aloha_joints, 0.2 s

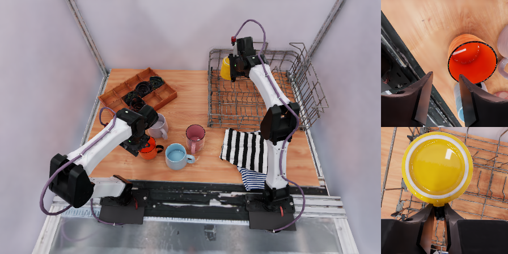R joints 16 126 128 -44 3 1, 556 -161 199, 71 14 -69, 21 -98 1, 12. L joints -27 70 56 -76 -23 -91, 176 251 123, 16 35 -92, 89 -45 -1, 43. Camera -199 11 928, 52 3 -85, 4 -100 -1
[-0.471, 1.222, 0.986, -1.335, -0.397, -1.581, 0.50, 0.277, 2.207, 2.226, -0.767, 0.057, 0.024, 0.14]

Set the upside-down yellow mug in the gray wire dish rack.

[-0.449, 1.220, 0.944, -1.264, -0.385, -1.565, 0.49, 0.273, 2.238, 2.179, -0.743, 0.055, 0.021, 0.00]
